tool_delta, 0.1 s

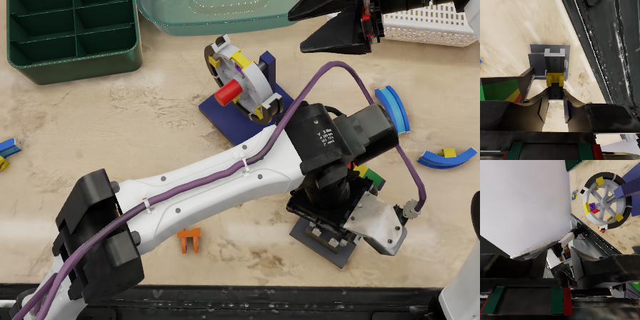R 74 512 353, -94 35 4, 34 93 -17, 54. L 114 738 181, 30 93 -21, -56 -1 -83, 30. Camera 848, -1 94 33, 100 1 0

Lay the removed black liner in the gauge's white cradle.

R500500500500500500501 L504502502499500501487
